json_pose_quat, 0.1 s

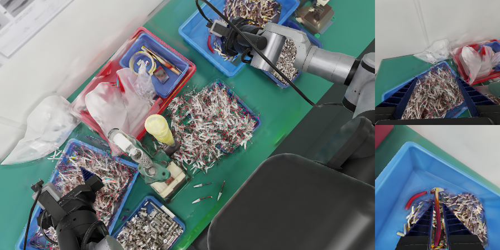R 454 -453 38, 68 -12 -72, 27 -87 40, 25. L 431 220 216, 78 -12 -61, -17 -99 -2, 103. Camera 197 8 1007, 13 -14 -98, -74 -67 0
{"right": {"position": [0.454, -0.453, 0.038], "rotation": [0.145, 0.906, 0.205, 0.342], "gripper": 0.025}, "left": {"position": [0.431, 0.220, 0.216], "rotation": [0.026, 0.893, -0.081, 0.442], "gripper": 0.103}}

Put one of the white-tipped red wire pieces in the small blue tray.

{"right": {"position": [0.449, -0.450, 0.047], "gripper": 0.024}}
